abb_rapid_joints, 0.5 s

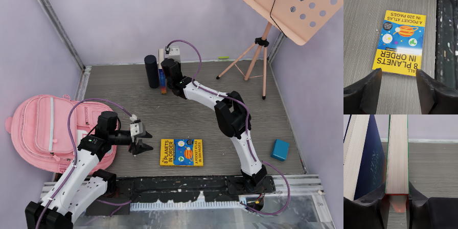R joints 39 127 103 4 37 12, 540 13 186, 96 1 -28, 1 -100 1, 20. L joints -20 44 33 -30 56 36, 149 114 181, 11 -92 -38, -99 -12 0, 45. Camera -188 6 964, 51 2 -86, -2 -100 -4
T_ROB_R: MoveAbsJ [39.1,127.3,103.2,3.9,37.0,11.9], vmax, fine, tool0;
T_ROB_R: g_MoveTo 20.4;
T_ROB_L: MoveAbsJ [-20.2,44.0,33.0,-30.3,55.8,36.4], vmax, fine, tool0;
T_ROB_L: g_MoveTo 45.0;

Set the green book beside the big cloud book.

T_ROB_R: MoveAbsJ [38.8,130.4,101.6,9.5,36.9,10.8], vmax, fine, tool0;
T_ROB_R: g_MoveTo 0.0;
T_ROB_L: MoveAbsJ [-20.2,44.0,33.0,-30.4,55.8,36.4], vmax, fine, tool0;
T_ROB_L: g_MoveTo 44.1;
